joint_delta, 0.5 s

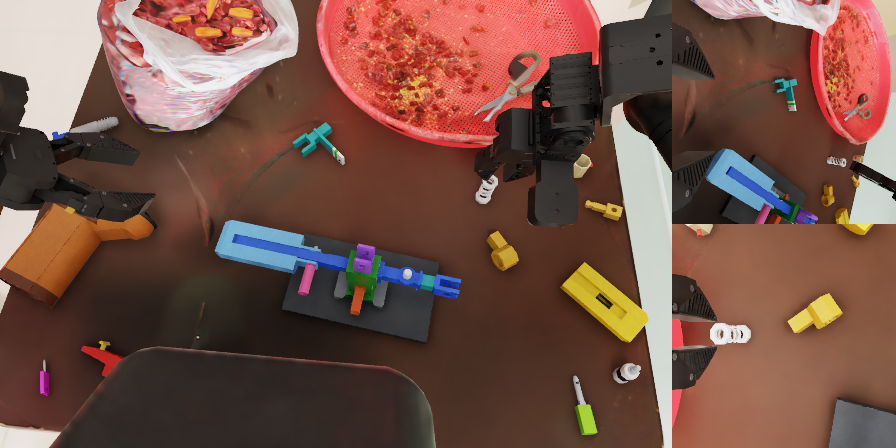R joints -69 -44 63 -69 45 -66 69, 547 -249 98, 27 2 -96, -2 100 1, 24. L joints -93 90 -101 -117 61 24 -35, 440 250 179, 37 -64 -67, -87 -50 0, 68. Camera 73 -45 819, 45 4 -89, 9 -100 0

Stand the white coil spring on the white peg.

R505510505511520496489501 L500500500500500500500501
